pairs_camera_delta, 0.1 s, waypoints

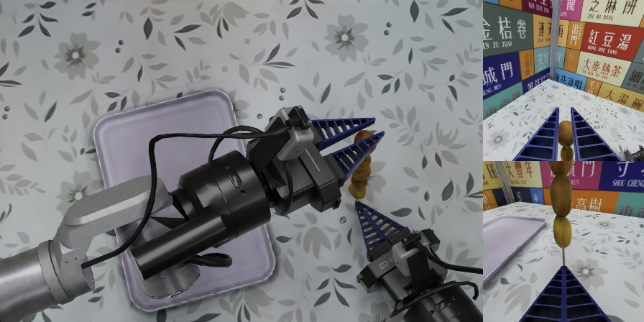R 169 66 1114, -52 -76 40, 85 -51 14, 2. L 151 -36 901, 88 -43 20, 47 81 -36, 18. Camera 1151, 0 -26 -97

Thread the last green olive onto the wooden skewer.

R: position x=+0 y=+0 z=+0 rotation rx=-0.1 ry=-0.3 rz=+0.2 grip=-2 | L: position x=+1 y=+7 z=+10 rotation rx=-0.3 ry=+0.3 rz=-0.1 grip=-12
